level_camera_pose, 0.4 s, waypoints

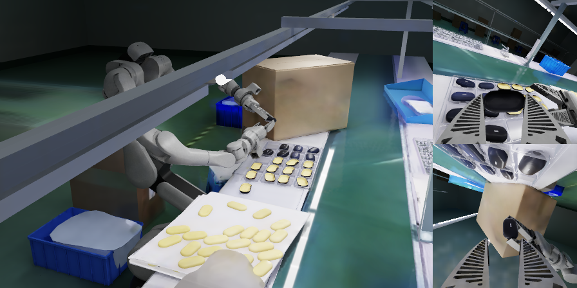R 239 624 1992, 45 -11 88, -83 30 46, 64. L 268 627 2089, 63 37 -68, -55 -41 -73, 84. Camera 803, 0 34 94, 100 0 0
R560656748545489588417530546064 L567657772563537432445459427084

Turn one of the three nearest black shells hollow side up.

R568665750568500574430533564066 L572675782573557463462490408073
